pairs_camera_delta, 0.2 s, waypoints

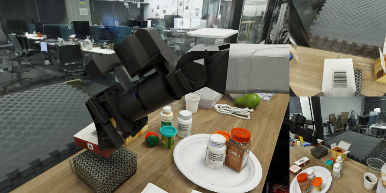R -72 93 410, -71 40 58, 46 -36 81, 57. Camera 374, -1 -92 -39

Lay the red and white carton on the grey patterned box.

position x=+3 y=+19 z=+14 rotation rx=-0.6 ry=+2.8 rz=-0.5 grip=-4
